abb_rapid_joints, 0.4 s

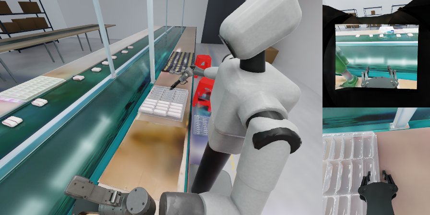R joints -19 56 23 -61 32 28 38, 361 -673 23, 64 -3 -77, -6 -100 -1, 45. L joints 4 16 -21 -111 -16 38 -8, 528 415 200, 96 11 -26, 11 -99 0, 72. Camera 212 481 684, 17 -77 -62, -98 -21 0
T_ROB_R: MoveAbsJ [-19.0,56.2,23.0,-60.8,32.0,27.9,38.4], vmax, fine, tool0;
T_ROB_R: g_MoveTo 45.5;
T_ROB_L: MoveAbsJ [3.6,16.5,-21.0,-110.8,-16.3,37.5,-8.2], vmax, fine, tool0;
T_ROB_L: g_MoveTo 72.4;

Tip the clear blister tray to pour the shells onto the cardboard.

T_ROB_R: MoveAbsJ [-18.4,56.1,22.4,-60.3,31.8,27.6,38.4], vmax, fine, tool0;
T_ROB_R: g_MoveTo 0.0;
